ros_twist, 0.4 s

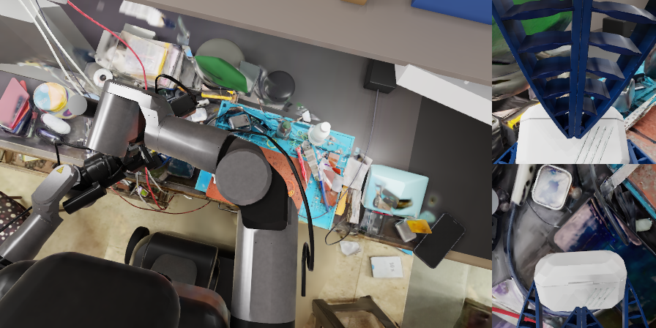R 362 90 109, 16 -7 -98, -69 -72 -6, 0. L 368 88 71, 71 -70 -9, -70 -71 0, 61. Camera 233 -138 942, 12 2 -99, 24 -97 1

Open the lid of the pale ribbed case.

right_twist: {linear: {x: 0.004, y: -0.005, z: 0.003}, angular: {x: -0.05, y: -0.01, z: -0.04}}
right_gripper: {position: 0.000}
left_twist: {linear: {x: 0.000, y: 0.000, z: 0.000}, angular: {x: 0.00, y: 0.00, z: 0.00}}
left_gripper: {position: 0.019}
